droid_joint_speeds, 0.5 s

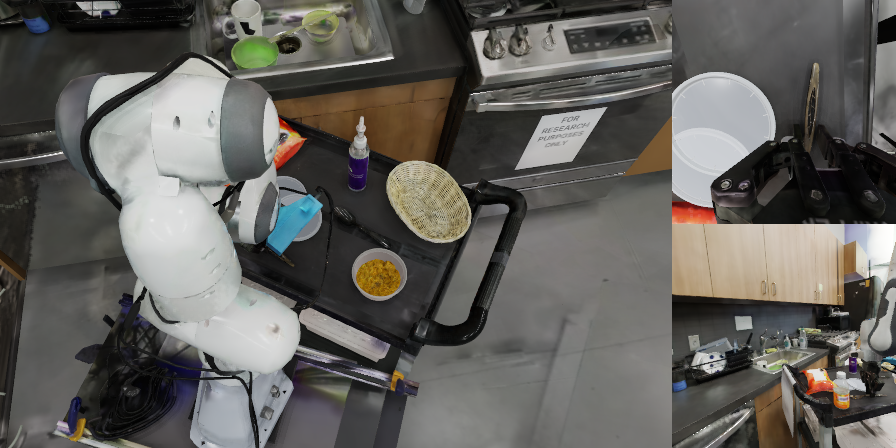R joints -11 -1 22 -174 3 174 -61, 288 51 19, 0 0 -100, -93 37 0, 25. Camera -230 -234 1078, 49 12 -86, 24 -97 0

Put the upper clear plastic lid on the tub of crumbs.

[0.01, -0.02, 0.00, 0.00, 0.04, -0.02, -0.03, 0.72]
